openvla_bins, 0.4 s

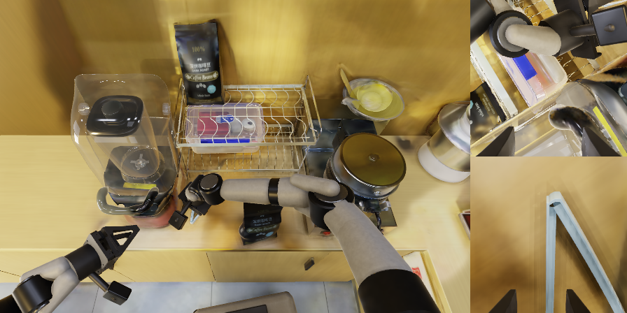R -117 172 911, -1 54 84, -83 -48 30, 26. L -234 173 620, 56 -29 78, -55 58 61, 35. Base. Camera 916, 1 -54 -84

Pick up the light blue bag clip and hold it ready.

129 129 135 128 128 128 74 128 128 128 128 128 128 103 128 128 128
